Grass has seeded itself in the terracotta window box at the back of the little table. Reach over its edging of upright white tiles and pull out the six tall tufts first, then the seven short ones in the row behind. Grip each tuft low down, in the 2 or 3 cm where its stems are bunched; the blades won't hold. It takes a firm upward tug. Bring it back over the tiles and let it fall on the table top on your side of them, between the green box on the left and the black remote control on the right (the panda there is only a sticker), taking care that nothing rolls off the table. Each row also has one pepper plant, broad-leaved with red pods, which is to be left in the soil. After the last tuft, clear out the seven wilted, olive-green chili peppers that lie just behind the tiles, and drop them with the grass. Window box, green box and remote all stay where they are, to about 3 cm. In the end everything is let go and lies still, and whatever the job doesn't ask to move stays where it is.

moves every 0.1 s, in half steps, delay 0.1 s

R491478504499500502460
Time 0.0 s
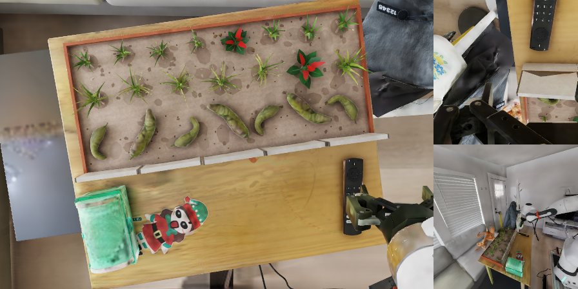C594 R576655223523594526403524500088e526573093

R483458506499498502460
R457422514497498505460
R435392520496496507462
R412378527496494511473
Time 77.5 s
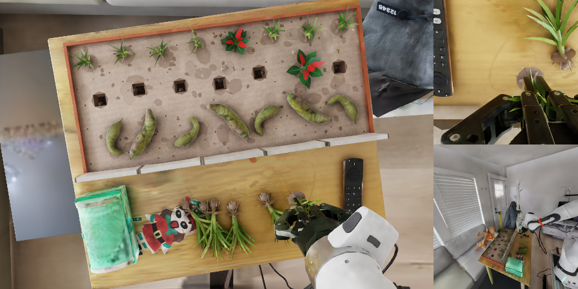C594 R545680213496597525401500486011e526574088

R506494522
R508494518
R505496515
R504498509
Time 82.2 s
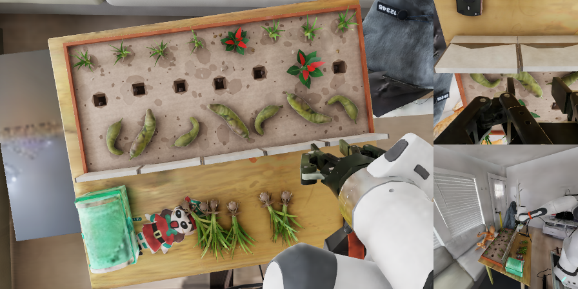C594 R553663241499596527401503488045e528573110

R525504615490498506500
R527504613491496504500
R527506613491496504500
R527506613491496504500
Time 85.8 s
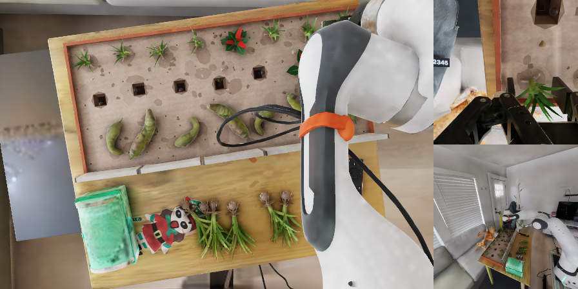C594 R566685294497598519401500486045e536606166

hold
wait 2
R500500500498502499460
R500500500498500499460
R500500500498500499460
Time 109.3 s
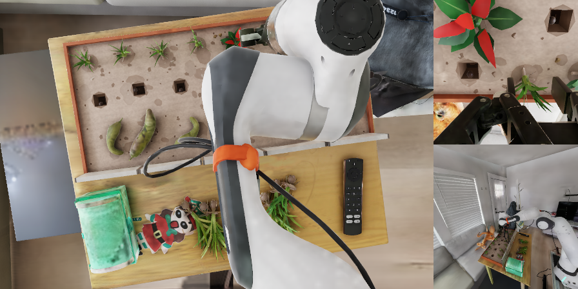C594 R532683289496599516401499484045e526598160

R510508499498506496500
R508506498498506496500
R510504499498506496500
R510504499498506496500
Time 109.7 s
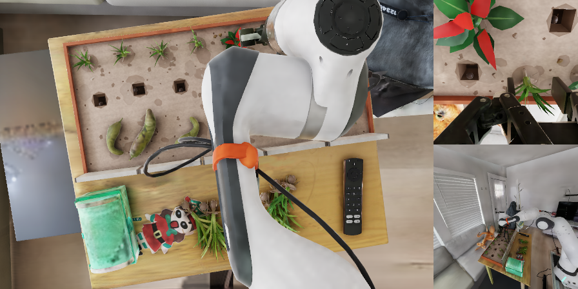C594 R532684289496599516401499484045e526599160

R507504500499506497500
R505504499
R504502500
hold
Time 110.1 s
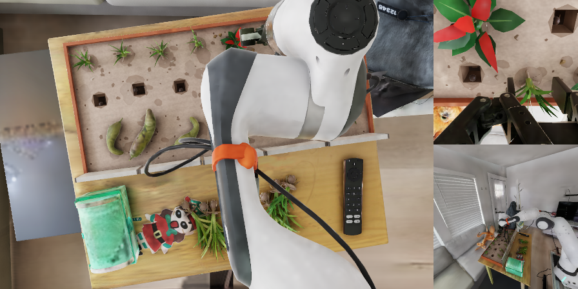C594 R533684289498599516401500486045e526599161

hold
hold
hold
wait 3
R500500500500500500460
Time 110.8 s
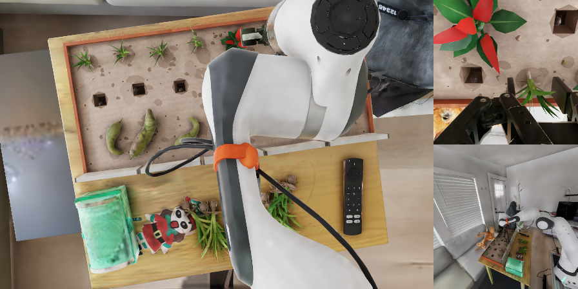C594 R533684289498599515401500487045e526599161

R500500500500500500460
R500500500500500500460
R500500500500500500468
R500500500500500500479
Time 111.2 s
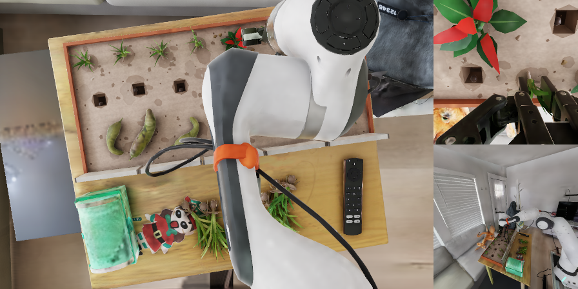C594 R533684289498599515401500487016e526599161

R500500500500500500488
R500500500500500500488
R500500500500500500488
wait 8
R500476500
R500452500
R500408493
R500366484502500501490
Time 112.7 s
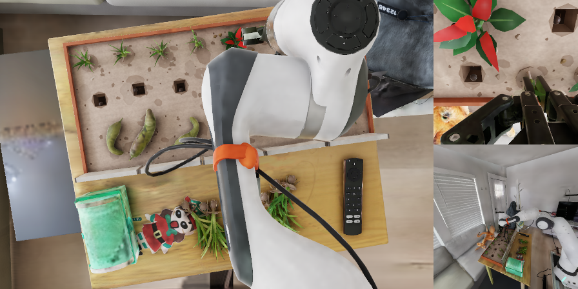C594 R533683290498599516401500487011e526598160

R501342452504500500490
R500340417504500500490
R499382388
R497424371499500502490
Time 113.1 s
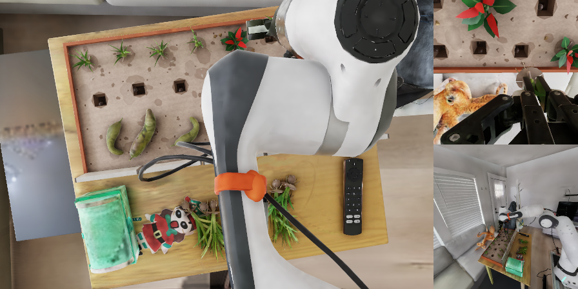C594 R532663288498598521401501487011e526593154

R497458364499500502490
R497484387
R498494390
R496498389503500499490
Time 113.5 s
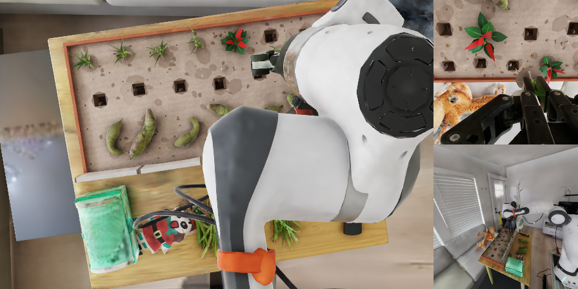C594 R532654274497598521401500487011e526583140

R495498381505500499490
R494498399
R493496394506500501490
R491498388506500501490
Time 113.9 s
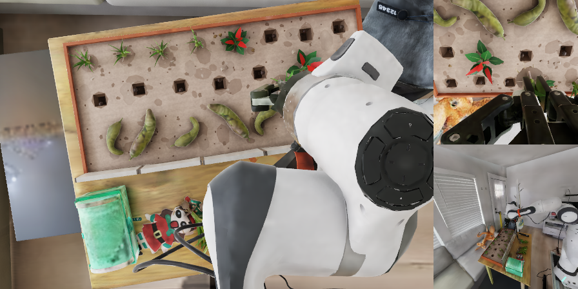C594 R532654263497597523401500487011e526577128

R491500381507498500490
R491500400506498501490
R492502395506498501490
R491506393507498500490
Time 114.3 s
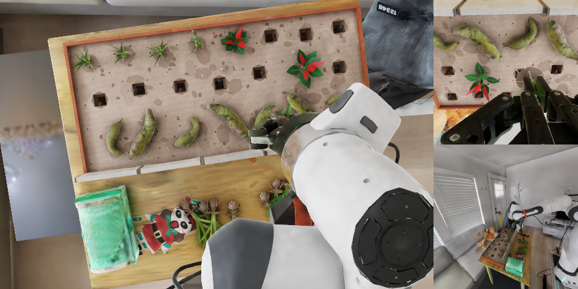C594 R531654252497597525401500487011e526574116

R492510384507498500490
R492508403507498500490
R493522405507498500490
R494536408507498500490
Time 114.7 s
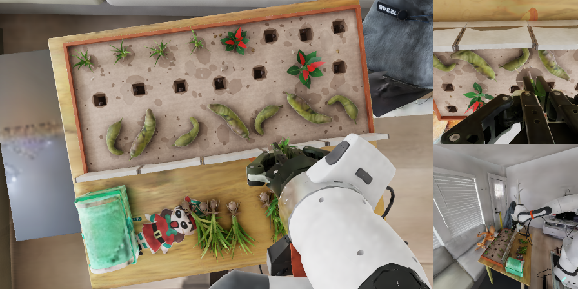C594 R530655239496596528401500488011e525573102

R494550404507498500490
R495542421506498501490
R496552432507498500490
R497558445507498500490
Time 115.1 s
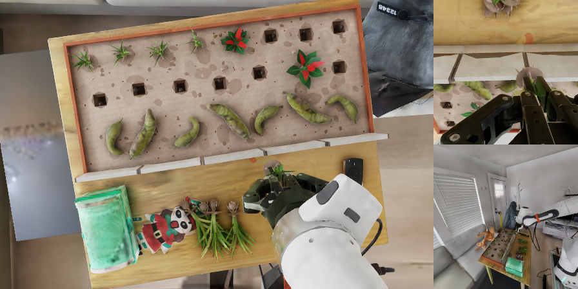C594 R530661229496595530401500488011e525573093

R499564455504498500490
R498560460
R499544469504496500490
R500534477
